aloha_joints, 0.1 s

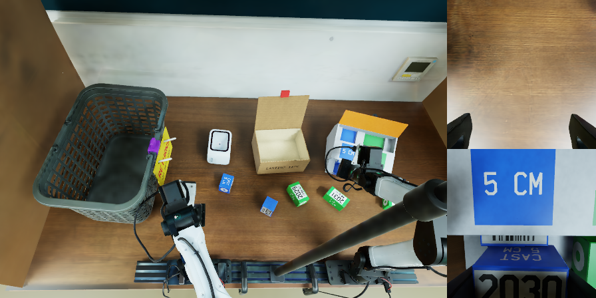R joints -3 84 36 -5 9 12, 350 -292 81, 60 -18 -78, -27 -96 1, 58. L joints 24 41 29 -54 9 22, 166 294 104, 42 1 -91, 2 -100 0, 75. Camera -119 211 940, 54 -3 -84, 0 -100 4
[0.414, 0.716, 0.498, -0.939, 0.158, 0.385, 0.76, -0.058, 1.468, 0.631, -0.081, 0.150, 0.210, 0.58]

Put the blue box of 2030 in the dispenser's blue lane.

[0.414, 0.716, 0.498, -0.939, 0.158, 0.385, 0.76, -0.046, 1.433, 0.636, -0.084, 0.157, 0.219, 0.52]
